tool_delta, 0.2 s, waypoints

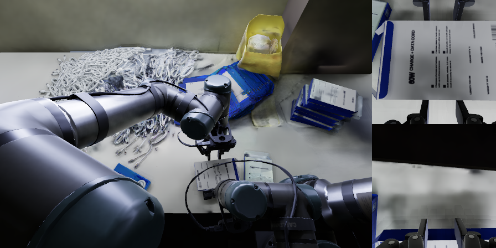R 113 733 131, -2 98 22, -99 0 -12, 35. L 98 733 254, 4 93 -37, -99 0 -12, 35. Camera 768, -1 88 47, 100 1 0

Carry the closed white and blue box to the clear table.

R490553504500499499499 L496545500501501499499
